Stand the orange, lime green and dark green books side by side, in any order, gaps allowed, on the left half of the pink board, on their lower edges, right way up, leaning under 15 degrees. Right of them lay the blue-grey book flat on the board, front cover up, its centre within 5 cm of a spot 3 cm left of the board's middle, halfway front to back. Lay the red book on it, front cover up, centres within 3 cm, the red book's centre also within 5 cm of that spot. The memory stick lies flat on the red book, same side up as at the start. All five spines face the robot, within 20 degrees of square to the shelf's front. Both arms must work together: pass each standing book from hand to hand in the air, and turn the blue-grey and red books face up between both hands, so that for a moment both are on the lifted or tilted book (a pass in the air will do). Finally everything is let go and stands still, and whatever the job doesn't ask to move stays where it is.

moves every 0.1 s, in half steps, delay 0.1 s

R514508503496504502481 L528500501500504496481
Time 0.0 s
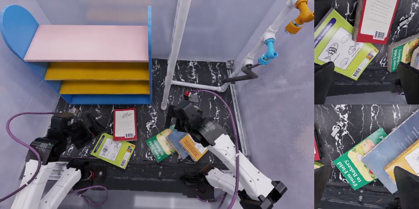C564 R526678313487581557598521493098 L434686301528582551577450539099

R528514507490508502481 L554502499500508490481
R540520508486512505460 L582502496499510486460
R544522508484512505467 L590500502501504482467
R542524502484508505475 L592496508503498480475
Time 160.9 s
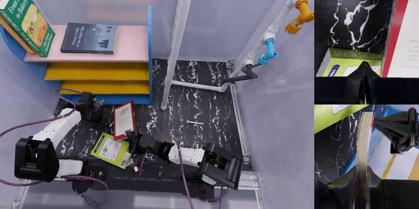C564 R464703306416546528452412498014 L439714315538592507590461520000

R490460504508496510490 L492496504
R494478500506498506490 L492496506
R496490500 L494496506
R498496500 L496498504
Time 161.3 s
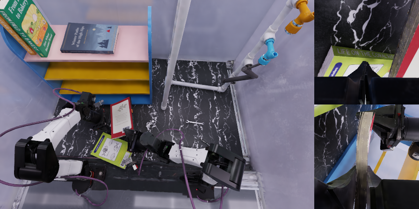C564 R462698307414541529455411494014 L438714315537593507591462520000

hold
hold
hold
hold
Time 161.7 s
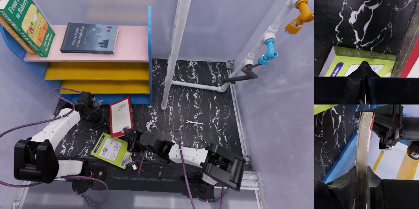C564 R462697307413540529456410493014 L437714316536593508591463520000

R502504502
R502504502
R502504502
R500504502
R500504502
R500504500
R500504500
R500504500
R500504502
R500482500490502504490 L496480510506496494514
R498460500482506509490 L493460520511490487509
R500424496471510513490 L481426531523484481521
R504394490461512518490 L478398535531482475511
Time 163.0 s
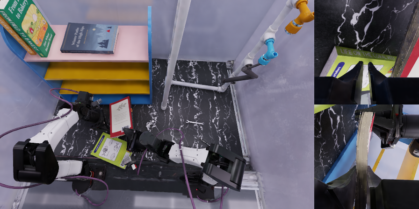C564 R461695307413539529458409497014 L436711317537592513589461522011

R513376485453514522490 L475386527535482472524
R525380481447516521490 L477384517535486472516
R535400472443514517490 L478394503531490475526
R542416466438512511490 L480400497529494477516
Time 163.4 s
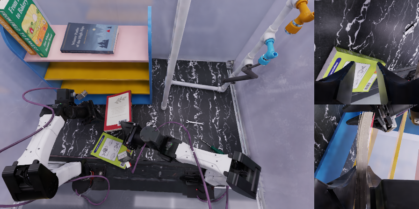C564 R462671307410529531474405514014 L430695324543583536582447524037

R548422464438512511490 L482408491527496479525
R552420464438512511490 L483412489527498481515
R552426466445512513490 L487426485525502485525
R553436470449512512490 L491438484521504487516
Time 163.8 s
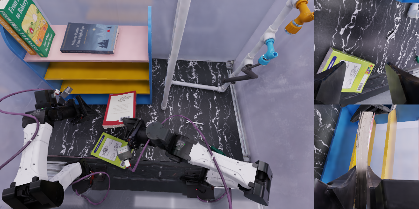C564 R467652304408526531487408537014 L424681324545573552576438521065

R549450474452510510490 L495450486518504489511
R547456478454512508490 L497456488516504489515
R547452480458512510490 L496458490516504491515
R545448478461510512490 L496460492516502493511
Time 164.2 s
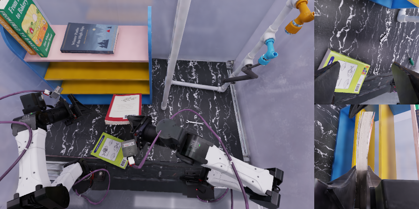C564 R474639301408523532498416554014 L421674322545566560573434517086

R551444480463512514490 L494460494518502493500
R553440481463514516490 L494462494516502493500
R549444484465514514490 L494464496516502493500
R551444486465516516490 L496464500516500493500
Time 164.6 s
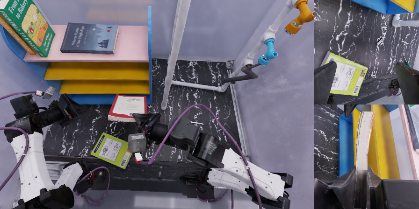C564 R480627299408518534509424565014 L418669321544561566572432515092

R552446490465518518490 L496466500516498491500
R550458494467518516490 L496468502514498491500
R552454494465518518490 L492466506516496491500
R552450496465520520490 L492464510516494489500
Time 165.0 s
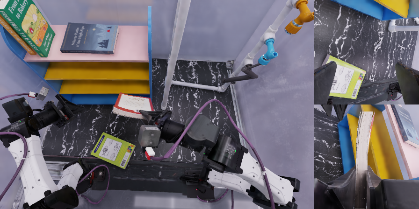C564 R486615297409512539522435572014 L416665321542557571571431514092

R544458496469518517490 L493466512514494489500
R546456498469518521490 L493460516516492489500
R546458500465520522490 L491456520517490487500
R538472502469516517490 L491460520517490487500
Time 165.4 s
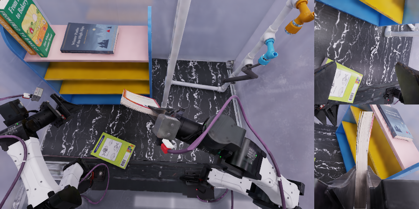C564 R493604296411505545536446577014 L414662321539553576568428515092

R538462502469518521490 L489454523519488485500
R534464506467520526490 L489450523519486483500
R537462510463522528490 L491444526521482479500
R537456514462524534490 L491440526523480477500
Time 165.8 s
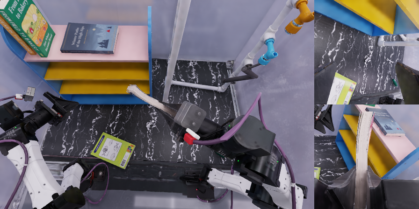C564 R501593295415497552549461578014 L412656323534545582563424515092

R531460521462524536490 L497434528525482473500
R525466525460524536490 L497434526525482469500
R515474529460522536490 L501434526524484465500
R509476532460522538490 L503432526524484463500
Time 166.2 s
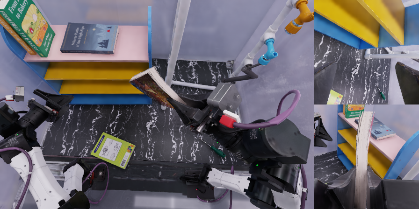C564 R508581296422487562563482576014 L412646325529532590554417512092

R502480536460520540490 L509426522526488461500
R492484540460520540490 L515420519528490461500
R482486545462518542490 L519416517528492461500
R472488549462518542490 L523416515528494459500
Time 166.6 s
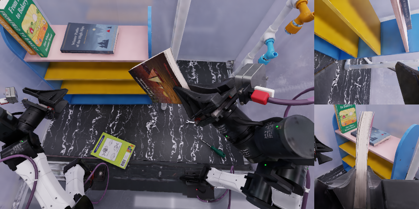C564 R511574300432481571571507570014 L414635326525516595540408504092

R461492556464516544490 L525414511528496459500
R455488558464516548490 L522418509528498457500
R443492565466514552490 L522420509526500457500
R441488563469514556490 L522422507526500457500
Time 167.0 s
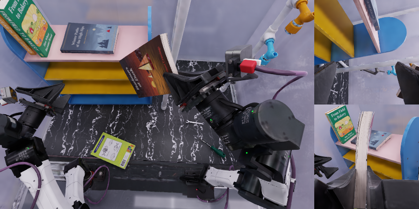C564 R505573308442482580574530561014 L420623325527498596523403491092

R433492565471514555490 L520426507524500457500
R427496567473512555490 L516434509522500459500
R440500555478510545490 L507452512516498467500
R438506551480506543490 L503460516513496469500
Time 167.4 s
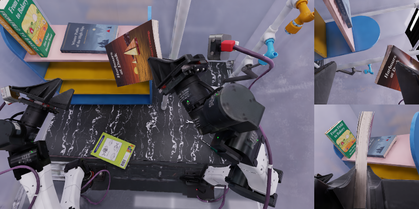C564 R496573318453481586570552549014 L426612323529483594506402480092

R436508551482506543490 L503466518511496471500
R436506549484504543490 L505470518509498474500
R428518553484504543490 L505474520507498476500
R422526554482502541490 L503478524507496478500
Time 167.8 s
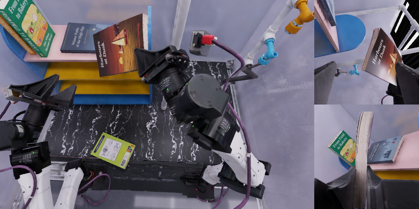C564 R488574325460481590562566542014 L429607323529475593494403476092

R423530556482504543490 L507482528505496478500
R419540558482502541490 L509486532503496480500
R419546558484502541490 L508492538501494480500
R422544554484502543490 L506494540499492482500
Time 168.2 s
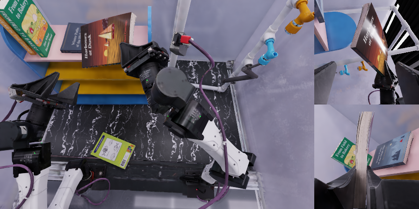C564 R478579334467482592552578534014 L432603323528471591485405474092

R446530537488502535490 L500496536499492486500
R444540537487500531490 L504498534497492488500
R446544535489500529490 L505498530498492490500
R444542535489500529490 L511496528500494492500
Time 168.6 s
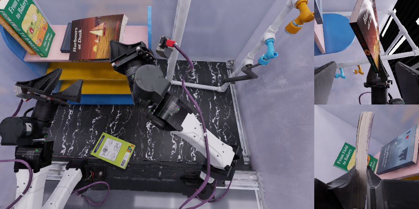C564 R470584340472482594541586529014 L434603326526471592481405476092

R443548533489500527490 L511496526500494492500
R447550528489498519490 L505496524500492494500
R455546522491498516490 L505494522502494494500
R463536516493496514490 L505492518502494496500
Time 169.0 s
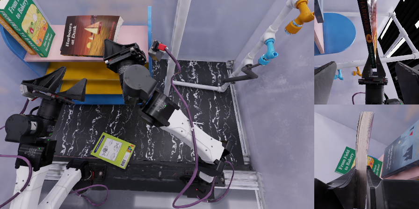C564 R465588345476482595533591526014 L436604328524473593478405478092

R469530511493496514490 L505492518
R467534512493496512490 L507492516
R465542514492496510490 L507492516
R463544516492496508490 L507490514
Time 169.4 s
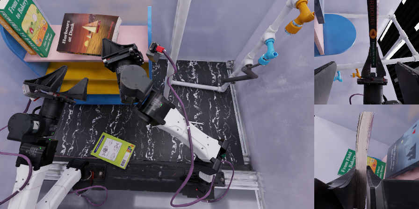C564 R463588346477481595527593525014 L437605329523473594477405479092

R463546514492496506490 L509490514502498500500
R465544514492496504490 L507490512
R468544509492496502490 L507490512
R472540507492496500490 L504490510
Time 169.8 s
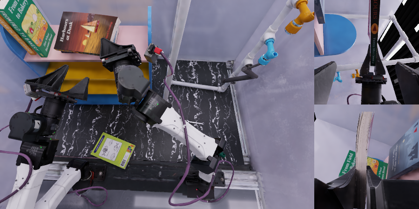C564 R462589348478480596524594525014 L437605329522474594476405479092

R474536505494496500490 L504490510
R476534505494496500490 L504492510
R474536505494496498490 L504492510
R474536503494496498490 L504494510
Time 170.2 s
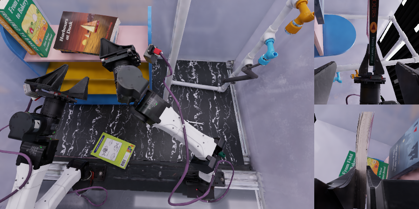C564 R461590348479480596523594524014 L437604330522474594476405479092

R478532503494496496490 L502492504
R484520499496496496490 L500488498506498500500
R492506496 L500488494506500498500
R500496494 L500490494
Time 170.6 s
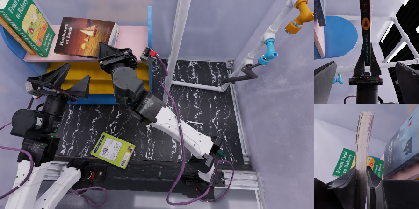C564 R458595349478483596523595522014 L438604331522474594477405479092

R502494494 L498494496
R502496496
R502494496
R502492496
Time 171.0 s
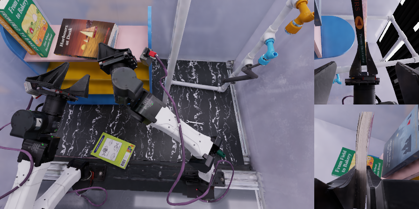C564 R458596349478484596524595521014 L438603331522472594477406477092

R502490496
R504488496
R506488496
R506488496
